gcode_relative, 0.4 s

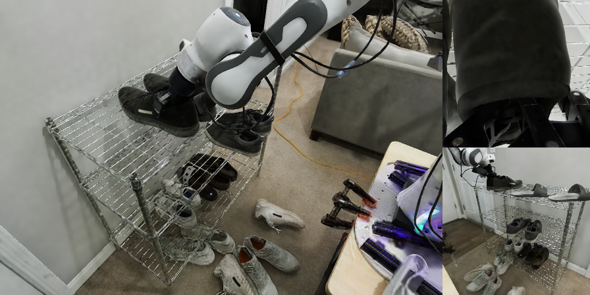R 721 284 207, 53 27 -80, -20 96 19, 31. Camera 205 672 659, 43 -58 -69, -79 -62 2

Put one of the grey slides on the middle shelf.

G91 G1 X-28.6 Y-50.2 Z58.9 A0.7 B-0.2 C-4.8 S31.3
